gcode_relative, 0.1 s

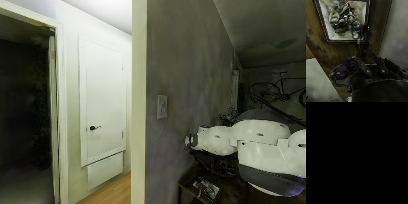R 361 609 69, 15 6 -99, 5 100 7, 56. Camera -464 345 612, 71 70 -5, 70 -71 2

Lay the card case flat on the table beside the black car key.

G91 G1 X0.5 Y0.1 Z-4.2 A0.0 B0.0 C0.0 S56.3
